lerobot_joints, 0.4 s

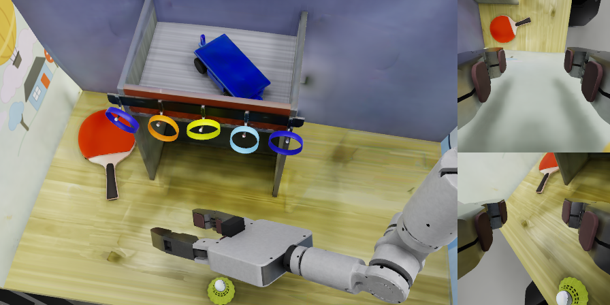R joints 3 99 96 102 -54 -57 26, 354 98 155, 27 79 -56, 61 -59 -54, 101. L joints 143 -53 4 62 -111 -120 -122, 427 433 514, -1 -3 -100, -100 0 1, 102. Camera 61 -51 1092, 45 7 -89, 15 -99 0
{"right_j1.pos": 3.0, "right_j2.pos": 99.3, "right_j3.pos": 95.6, "right_j4.pos": 102.2, "right_j5.pos": -54.3, "right_j6.pos": -56.9, "right_j7.pos": 25.7, "right_grip.pos": 100, "left_j1.pos": 142.6, "left_j2.pos": -53.3, "left_j3.pos": 3.6, "left_j4.pos": 62.5, "left_j5.pos": -111.1, "left_j6.pos": -120.1, "left_j7.pos": -122.4, "left_grip.pos": 100}

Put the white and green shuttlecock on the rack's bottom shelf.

{"right_j1.pos": -14.5, "right_j2.pos": 99.4, "right_j3.pos": 83.8, "right_j4.pos": 103.1, "right_j5.pos": -49.5, "right_j6.pos": -80.7, "right_j7.pos": 3.4, "right_grip.pos": 100, "left_j1.pos": 142.6, "left_j2.pos": -53.3, "left_j3.pos": 3.6, "left_j4.pos": 62.5, "left_j5.pos": -111.1, "left_j6.pos": -120.1, "left_j7.pos": -122.4, "left_grip.pos": 100}
